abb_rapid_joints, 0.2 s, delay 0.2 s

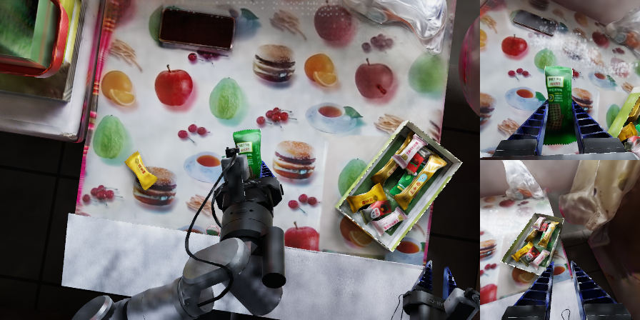R joints -21 -76 88 -144 38 86 25, 255 -299 144, 79 -17 -59, -21 -98 0, 33. L joints -20 18 -41 -118 -12 90 19, 395 88 124, 66 5 -75, 29 -94 19, 42. Camera 363 105 1084, 4 1 -100, 15 -99 0
T_ROB_R: MoveAbsJ [-20.6,-76.2,88.0,-144.4,37.7,86.4,24.9], vmax, fine, tool0;
T_ROB_R: g_MoveTo 32.8;
T_ROB_L: MoveAbsJ [-20.1,17.8,-41.1,-117.9,-12.3,89.7,19.4], vmax, fine, tool0;
T_ROB_L: g_MoveTo 41.8;

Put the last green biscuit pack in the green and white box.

T_ROB_R: g_MoveTo 33.0;
T_ROB_L: MoveAbsJ [-21.5,19.6,-45.1,-116.1,-7.5,80.2,24.4], vmax, fine, tool0;
T_ROB_L: g_MoveTo 36.7;
